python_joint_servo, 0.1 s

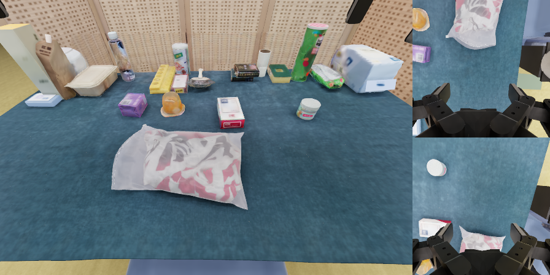R joints 2 -34 0 -152 0 119 40, 359 -240 282, 1 0 -100, -99 -12 -1, 85. L joints 1 -40 0 -153 -1 112 45, 333 253 304, 0 -2 -100, -100 -3 0, 85. Camera 113 -12 337, 70 0 -71, -1 -100 -2
right.servo_j([0.031, -0.596, -0.007, -2.659, 0.001, 2.072, 0.691])
right.gripper.move(0.085)
left.servo_j([0.017, -0.706, 0.003, -2.671, -0.018, 1.963, 0.783])
left.gripper.move(0.085)

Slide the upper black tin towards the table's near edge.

right.servo_j([0.064, -0.422, -0.026, -2.575, -0.013, 2.172, 0.559])
